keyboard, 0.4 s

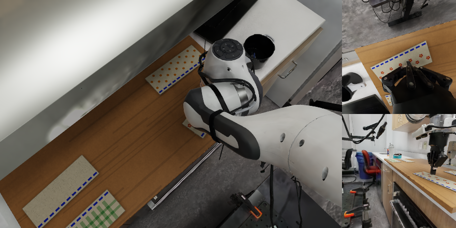R 124 832 357, 0 100 0, -90 0 -44, 0. Camera 907, 0 93 38, 100 0 0

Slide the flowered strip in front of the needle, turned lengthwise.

> a5 f20 s4 l1 x1
